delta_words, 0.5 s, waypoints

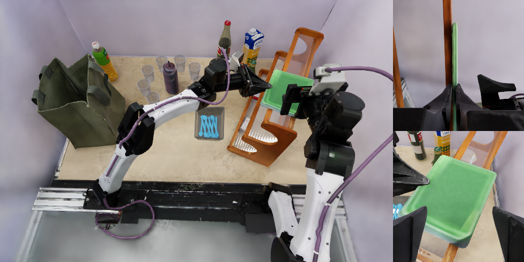R 311 522 391, 5 24 97, 100 -9 -3, 90. L 243 589 484, 99 0 17, 0 -100 0, 5. Camera 890, 0 89 46, 100 0 0

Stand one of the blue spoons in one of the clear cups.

R right 0 tipaway 0 L open 63
